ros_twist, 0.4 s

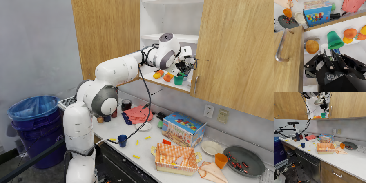R 729 125 624, 70 20 -68, -12 98 17, 28. Camera -51 -567 938, 47 78 -42, 86 -52 0

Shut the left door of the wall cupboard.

twist: {linear: {x: -0.139, y: -0.034, z: 0.019}, angular: {x: 0.00, y: 0.00, z: 0.00}}
gripper: {position: 0.028}
